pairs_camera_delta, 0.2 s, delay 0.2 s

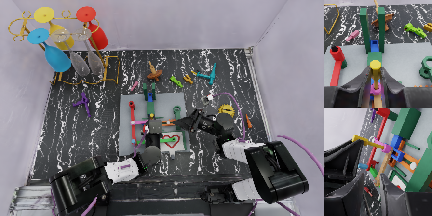R 66 56 751, -88 -38 28, 31 -1 95, 24. L -43 40 743, -5 -93 37, 100 -3 6, 14. Camera 839, 1 -37 -93

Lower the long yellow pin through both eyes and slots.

R: position x=+0 y=+0 z=+0 grip=-1 | L: position x=+0 y=+2 z=+4 rotation rx=-0.2 ry=-0.8 rz=+0.2 grip=-14
